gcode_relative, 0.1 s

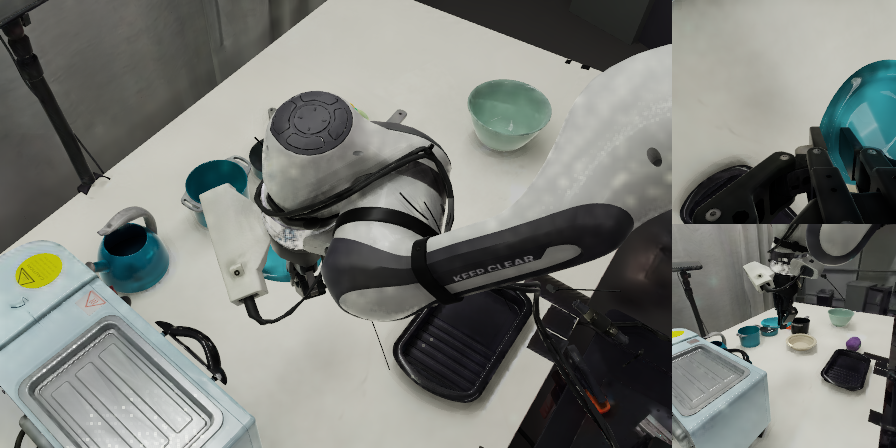R 562 111 241, 20 -12 -97, 80 -55 23, 17. Camera 234 477 947, 37 -51 -78, -81 -58 0

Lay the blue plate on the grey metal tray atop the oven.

G91 G1 X1.2 Y11.4 Z2.6 A-0.1 B0.0 C0.9 S0.0
